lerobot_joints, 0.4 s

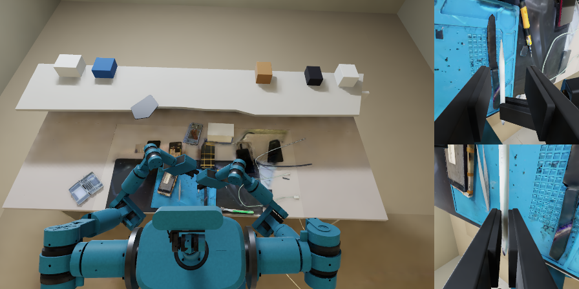R joints 131 -99 43 95 46 -93 -113, 382 -3 94, 0 59 -81, 0 -81 -59, 5. L joints -116 -101 133 -105 -35 99 -62, 442 25 124, 0 -59 -81, 0 -81 59, 27. Camera -117 -45 1299, 53 -3 -85, -2 -100 3
{"right_j1.pos": 130.5, "right_j2.pos": -98.6, "right_j3.pos": 43.1, "right_j4.pos": 94.6, "right_j5.pos": 46.3, "right_j6.pos": -93.1, "right_j7.pos": -113.2, "right_grip.pos": 6, "left_j1.pos": -116.2, "left_j2.pos": -100.6, "left_j3.pos": 133.0, "left_j4.pos": -104.8, "left_j5.pos": -35.5, "left_j6.pos": 99.4, "left_j7.pos": -61.6, "left_grip.pos": 38}

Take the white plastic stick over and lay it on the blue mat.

{"right_j1.pos": 130.6, "right_j2.pos": -98.6, "right_j3.pos": 43.2, "right_j4.pos": 94.6, "right_j5.pos": 46.1, "right_j6.pos": -93.2, "right_j7.pos": -113.2, "right_grip.pos": 0, "left_j1.pos": -115.2, "left_j2.pos": -100.6, "left_j3.pos": 133.8, "left_j4.pos": -102.4, "left_j5.pos": -34.3, "left_j6.pos": 97.0, "left_j7.pos": -60.0, "left_grip.pos": 27}
